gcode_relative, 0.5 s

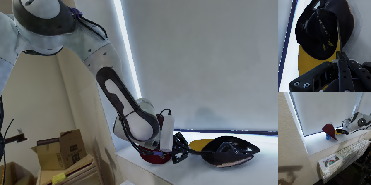R 593 -232 67, 59 -54 -60, -72 -1 -69, 1. Camera 40 -469 362, 79 61 1, 59 -76 -26

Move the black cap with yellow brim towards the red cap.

G91 G1 X-0.1 Y-0.1 Z-0.5 A0.1 B0.1 C-0.2 S0.4
